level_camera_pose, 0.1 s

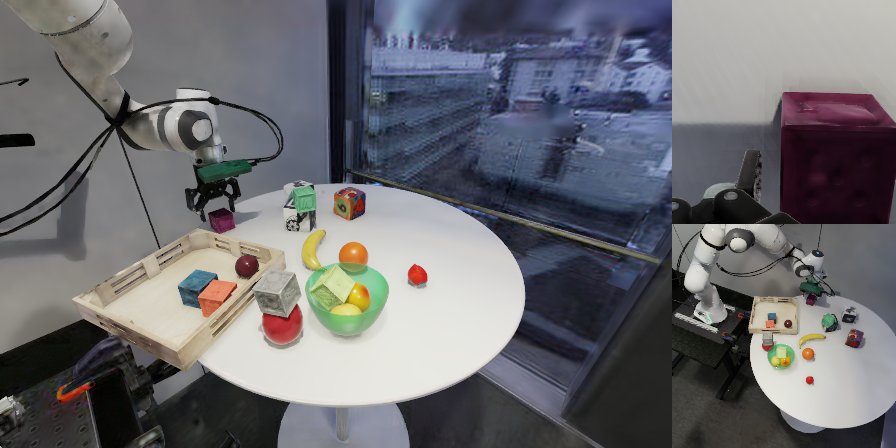R -353 385 754, -2 100 1, -69 -1 -72, 87. Camera 429, 0 48 88, 100 1 0
R412596439498600501431499428087

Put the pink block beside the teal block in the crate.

R413601440500600501431500428084
